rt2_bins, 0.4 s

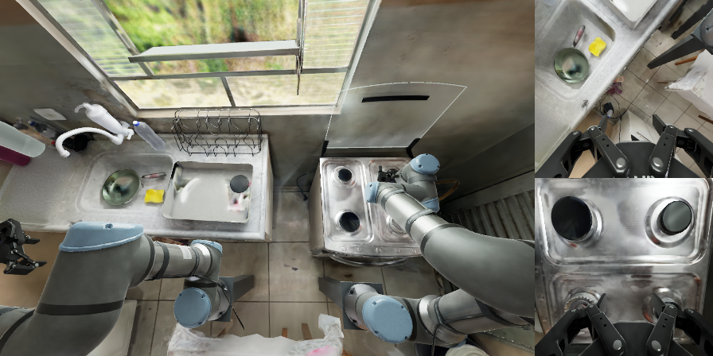R 467 -467 90, 0 0 -100, 100 -1 0, 87. L 149 829 383, -1 0 -100, -77 -64 0, 88. Camera 145 -1 1083, 37 9 -93, 3 -100 -8

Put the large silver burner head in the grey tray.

0 72 86 119 128 128 129 0 128 128 128 128 128 128 0
